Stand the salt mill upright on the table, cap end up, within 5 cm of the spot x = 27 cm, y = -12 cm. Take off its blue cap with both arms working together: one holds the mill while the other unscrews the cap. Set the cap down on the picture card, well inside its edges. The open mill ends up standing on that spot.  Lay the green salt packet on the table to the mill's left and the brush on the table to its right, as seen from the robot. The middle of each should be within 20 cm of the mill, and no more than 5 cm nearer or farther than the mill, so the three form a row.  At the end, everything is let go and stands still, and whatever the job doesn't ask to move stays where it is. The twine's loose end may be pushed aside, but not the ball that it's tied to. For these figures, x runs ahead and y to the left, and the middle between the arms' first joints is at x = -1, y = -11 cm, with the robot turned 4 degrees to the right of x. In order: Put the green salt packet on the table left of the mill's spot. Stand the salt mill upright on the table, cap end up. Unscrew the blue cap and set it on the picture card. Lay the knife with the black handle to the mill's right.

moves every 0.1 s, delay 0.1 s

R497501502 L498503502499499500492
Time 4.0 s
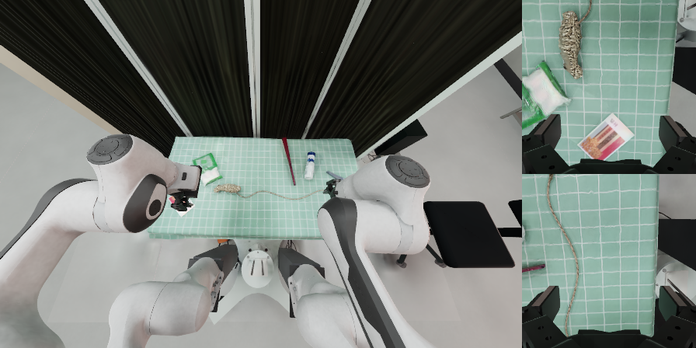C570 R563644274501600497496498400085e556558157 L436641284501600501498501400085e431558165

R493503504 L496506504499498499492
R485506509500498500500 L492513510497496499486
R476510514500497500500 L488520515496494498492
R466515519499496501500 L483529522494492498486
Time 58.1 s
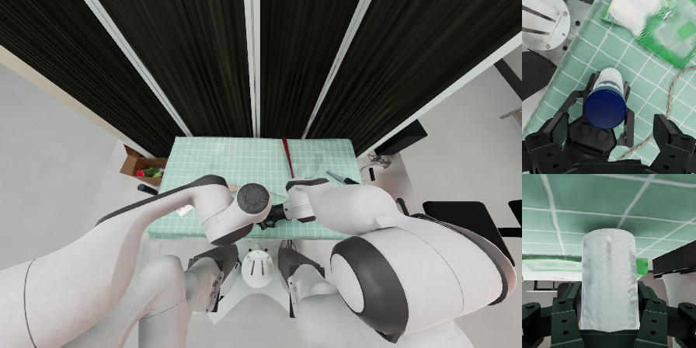C570 R494703267411543483519500402043e554563239 L496664267500600499449501586075e405555205

R502498500
hold
hold
hold
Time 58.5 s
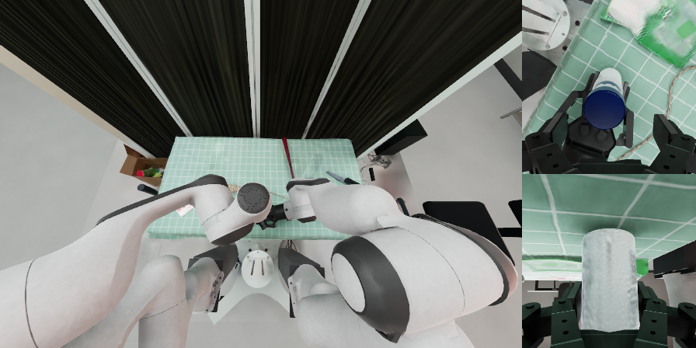C570 R494703267411542484518500402043e554563239 L496664267500600499449501586075e405554205

hold
hold
hold
L500503499
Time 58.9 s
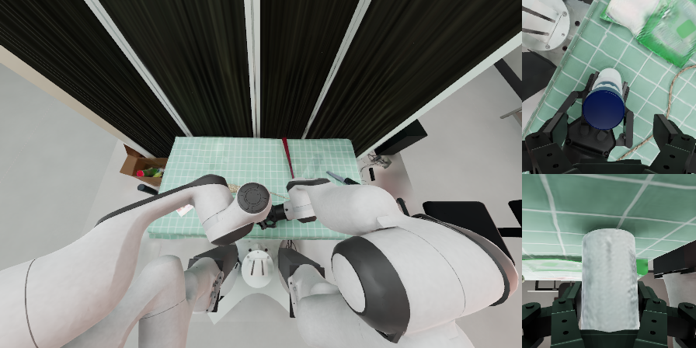C570 R494703267411542484518500402043e554563239 L496664267500600499450501587075e405554205

L501507498
L504517497
L506528496
L506538495
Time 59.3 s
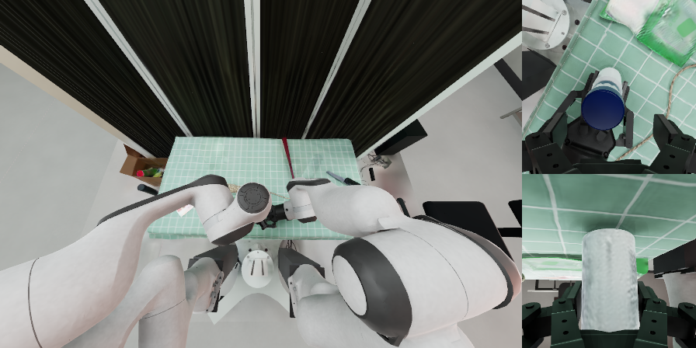C570 R494703267411543484518500402043e554563238 L496665267501600499450501586075e406554205

L505544495
L504540495
L503534495
L503524496
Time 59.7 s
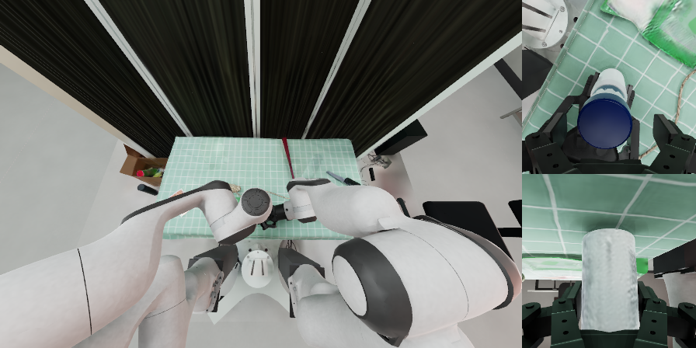C570 R494702267411543484518500402043e554563238 L497676267500600499449501586075e414552208

L503516496
L502510496500501500460
L502506496500501500460
L502504495500500500460
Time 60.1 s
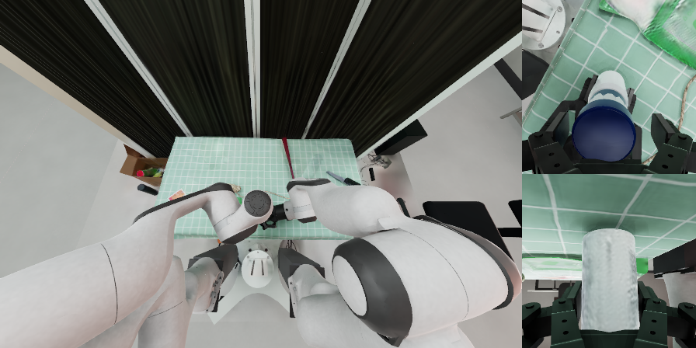C570 R494702267411543484518500402043e554563238 L497680267499600499449500586067e418551209

L502504495500500499460
L502504495500500500460
L500504497500500500460
L499503498500500500460
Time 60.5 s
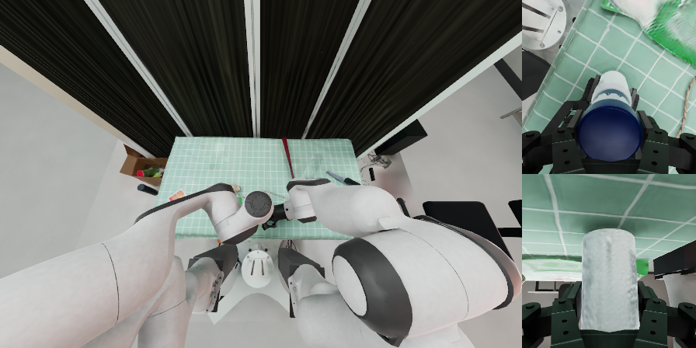C570 R495703267411543484518500402043e554563238 L498680266500600499450501587044e419551210

R498499499 L499503498500500500460
R498499500 L499503498
R498498500 L499502499
R497498500 L499502499
